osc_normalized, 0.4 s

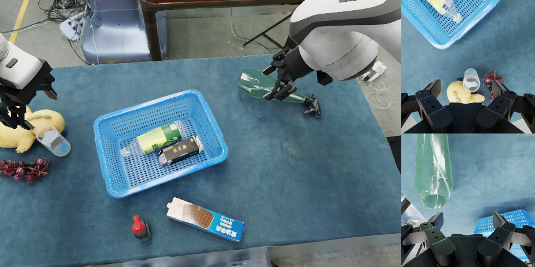R 606 -258 161, 15 48 -86, -98 19 -6, 83. L 520 336 237, 0 0 -100, -90 43 0, 85. Camera 144 -11 766, 46 -5 -88, -10 -99 1

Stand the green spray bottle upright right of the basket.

[0.076, -0.280, -0.083, 0.107, 0.001, -0.092, -0.95, 0.000, 0.000, 0.000, 0.000, 0.000, 0.000, -1.00]
